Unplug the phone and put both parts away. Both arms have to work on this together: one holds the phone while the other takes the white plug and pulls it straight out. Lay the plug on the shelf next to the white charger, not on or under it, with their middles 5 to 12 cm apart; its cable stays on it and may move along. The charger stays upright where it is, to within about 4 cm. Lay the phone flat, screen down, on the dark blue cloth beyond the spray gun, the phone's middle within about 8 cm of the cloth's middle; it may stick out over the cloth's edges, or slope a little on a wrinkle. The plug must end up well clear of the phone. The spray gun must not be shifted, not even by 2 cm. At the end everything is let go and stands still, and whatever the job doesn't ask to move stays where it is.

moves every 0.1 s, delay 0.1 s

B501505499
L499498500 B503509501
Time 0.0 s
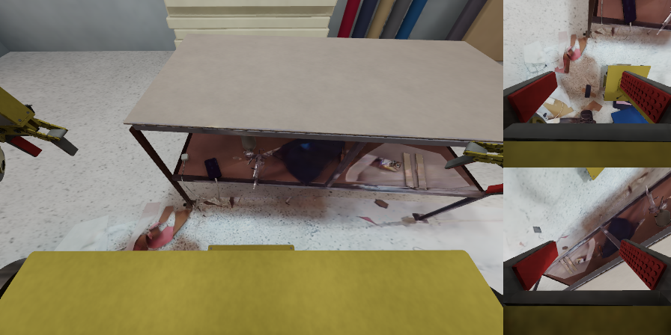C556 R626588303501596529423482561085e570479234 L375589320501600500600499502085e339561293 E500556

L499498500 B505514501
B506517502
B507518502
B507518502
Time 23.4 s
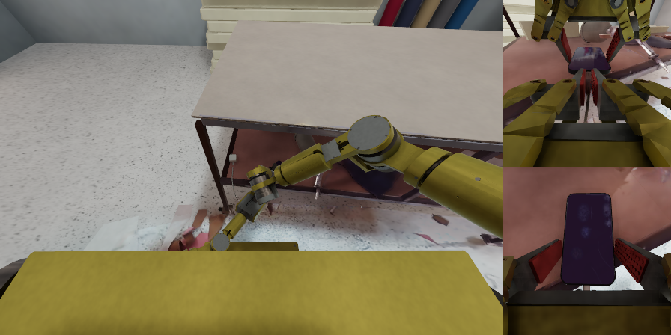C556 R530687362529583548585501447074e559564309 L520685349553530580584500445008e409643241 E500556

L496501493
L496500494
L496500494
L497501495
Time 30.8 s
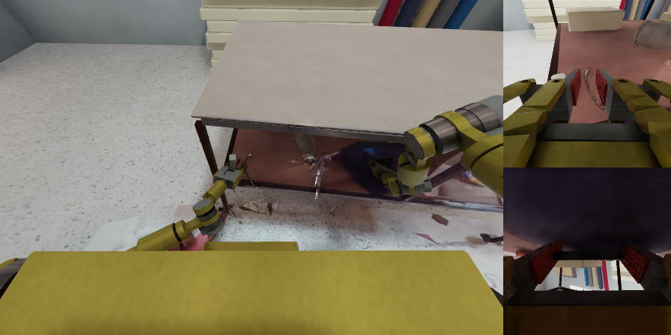C556 R673691382550556565420501560074e598572316 L487671373528547584595499468022e401641255 E500556

hold
hold
hold
R499501499500500500514
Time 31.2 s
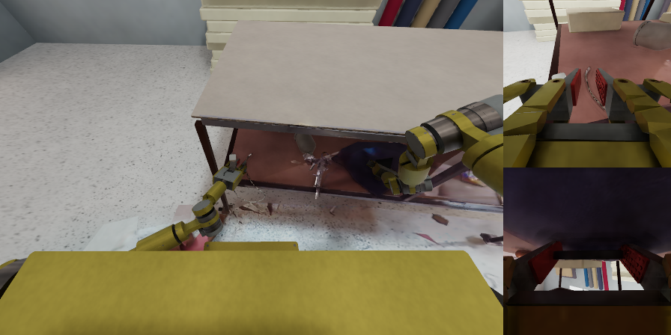C556 R673691382550557565420501560074e598572316 L487671373528547584595499468022e401641254 E500556

R499500500500500500509
R500500500500500500508
hold
hold
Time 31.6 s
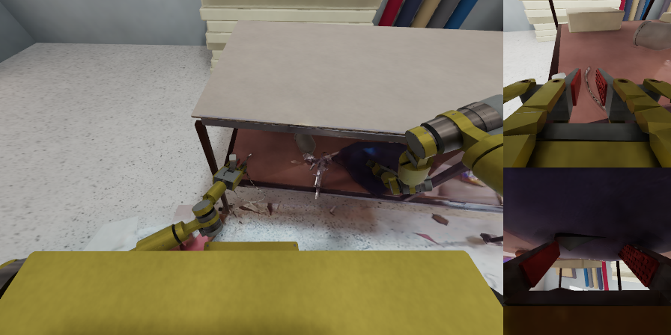C556 R673691382550557565420501560081e598571316 L487671373528547584595499468022e401641254 E500556

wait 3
R500499500
R498495497
R496491494
R491483487
R485476482
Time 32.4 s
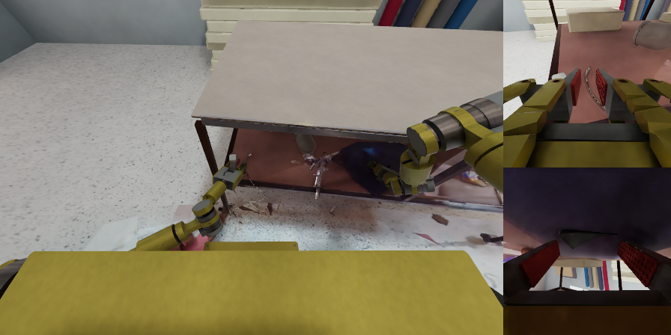C556 R672689379551557565421501561081e597568316 L487671373528547584595499468022e401641254 E500556

R478473474
R474473468
R472478465
R471481464
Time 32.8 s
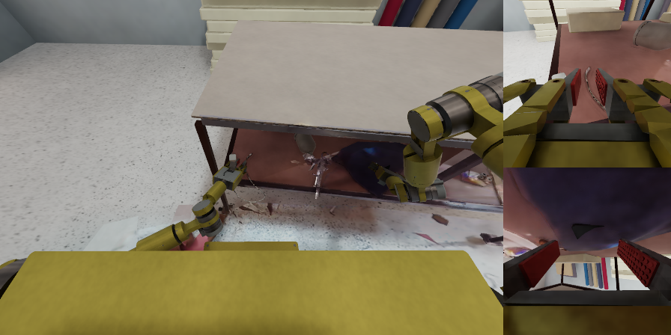C556 R663678367550557565420501561081e589558316 L487671373528547584595499468022e401641254 E500556

R476488471
R481492476
R488496484
R493499491
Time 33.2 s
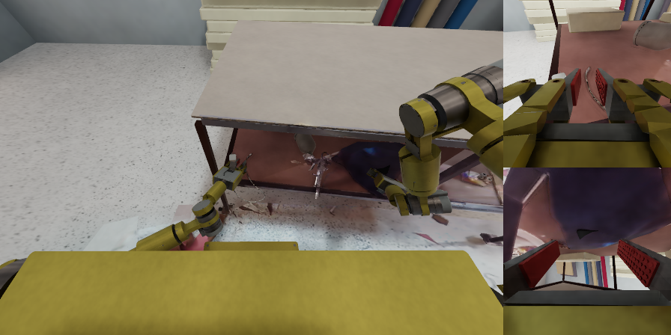C556 R654673355550557565420501561081e582554315 L487671373528547584595499468022e401641254 E500556

R496500496
Re504497501
Re505497501
hold
